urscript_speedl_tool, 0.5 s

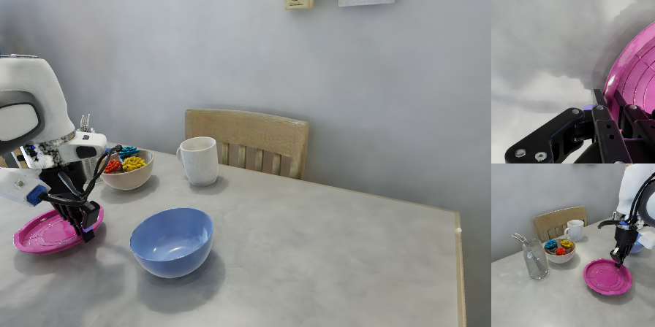R -358 390 503, -1 100 -1, -87 0 50, 11. Camera 431, -3 45 89, 100 8 0

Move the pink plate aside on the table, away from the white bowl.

speedl(in_tool([0.065, -0.104, -0.002, 0.00, 0.00, 0.01]), a=5)
rq_move(254)
